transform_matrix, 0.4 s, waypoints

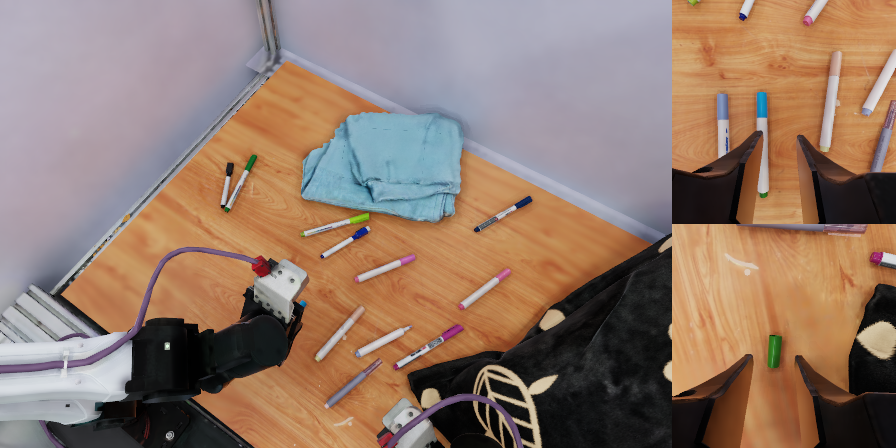R 171 -91 44, 16 67 -72, 97 -25 -2, 33. L 239 152 87, 77 -7 -64, -3 -100 8, 30. Camera 148 2 772, 36 24 -90, 54 -84 -1
right matrix: 0.195 0.967 0.163 0.171 0.693 -0.253 0.675 -0.091 0.694 -0.019 -0.720 0.044; gripper: 0.033
left matrix: 0.642 -0.027 0.766 0.239 0.044 -0.996 -0.072 0.152 0.765 0.080 -0.639 0.087; gripper: 0.030

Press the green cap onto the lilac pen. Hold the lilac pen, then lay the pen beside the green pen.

right matrix: 0.194 0.967 0.162 0.171 0.693 -0.253 0.675 -0.091 0.694 -0.019 -0.720 0.044; gripper: 0.032
left matrix: 0.625 -0.478 0.617 0.307 -0.342 -0.878 -0.334 0.037 0.702 -0.002 -0.712 0.078
